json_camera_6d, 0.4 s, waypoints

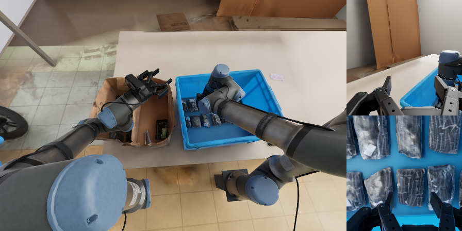R 216 -95 878, -4 39 92, -100 6 -7, 64. L -40 -183 571, 69 -65 31, 72 65 -25, 75. Camera 831, 4 -39 -92
{"right": {"position": [0.216, -0.095, 0.878], "rotation": [0.086, 0.919, -0.384, -0.995, 0.064, -0.070], "gripper": 0.064}, "left": {"position": [-0.040, -0.183, 0.571], "rotation": [0.040, -0.396, -0.917, 0.721, 0.648, -0.248], "gripper": 0.075}}

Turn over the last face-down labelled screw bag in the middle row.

{"right": {"position": [0.214, -0.077, 0.923], "rotation": [0.097, 0.918, -0.384, -0.995, 0.074, -0.074], "gripper": 0.063}, "left": {"position": [-0.040, -0.183, 0.571], "rotation": [0.040, -0.397, -0.917, 0.721, 0.646, -0.249], "gripper": 0.074}}
